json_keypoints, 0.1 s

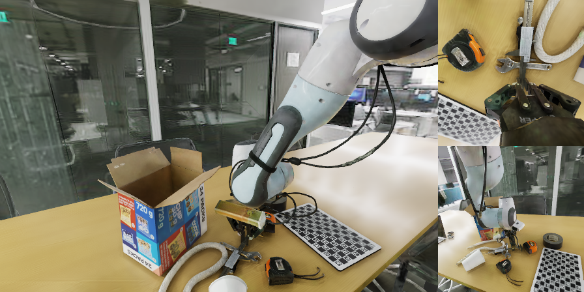R 570 120 17, 0 0 -100, 80 60 0, 16. Camera 58 430 526, 88 -38 -29, -40 -92 -2
{"arm": {"points": [569.2, 120.5, 137.4, 555.2, 109.1, 17.4, 584.3, 131.0, 17.4]}}

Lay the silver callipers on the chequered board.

{"arm": {"points": [569.4, 121.3, 172.8, 564.3, 117.8, 52.6, 580.8, 129.1, 53.2]}}
